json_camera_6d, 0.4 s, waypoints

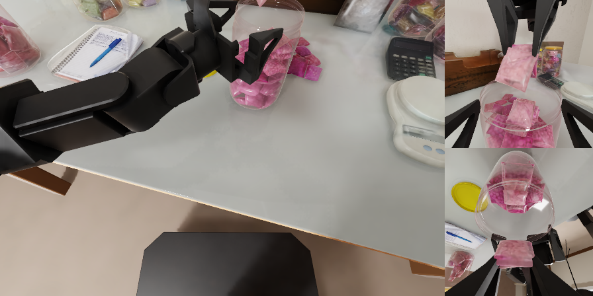R 77 -248 272, -35 59 73, 41 79 -44, 30. L 48 -200 312, 76 -61 23, 65 67 -37, 97. Base. Camera 357, 1 -49 -87
{"right": {"position": [0.077, -0.248, 0.272], "rotation": [0.842, -0.150, 0.519, 0.415, 0.795, -0.443], "gripper": 0.030}, "left": {"position": [0.048, -0.200, 0.312], "rotation": [-0.068, -0.426, -0.902, 0.647, 0.669, -0.365], "gripper": 0.097}, "base": [0.000, 0.000, 0.000]}

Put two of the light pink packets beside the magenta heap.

{"right": {"position": [0.125, -0.241, 0.277], "rotation": [0.878, 0.093, 0.469, 0.165, 0.862, -0.480], "gripper": 0.023}, "left": {"position": [0.049, -0.200, 0.312], "rotation": [-0.068, -0.427, -0.902, 0.647, 0.669, -0.366], "gripper": 0.095}, "base": [0.000, 0.000, 0.002]}
